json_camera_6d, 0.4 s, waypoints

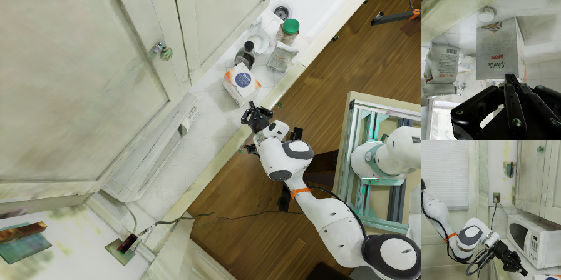R 166 -141 1095, -18 -75 63, -98 20 -4, 0. Camera 1201, 1 -15 -99
{"arm": {"position": [0.166, -0.141, 1.095], "rotation": [0.101, 0.628, 0.772, -0.978, 0.203, -0.038], "gripper": 0.000}}

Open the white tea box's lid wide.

{"arm": {"position": [0.167, -0.145, 1.102], "rotation": [0.095, 0.635, 0.766, -0.982, 0.188, -0.034], "gripper": 0.000}}
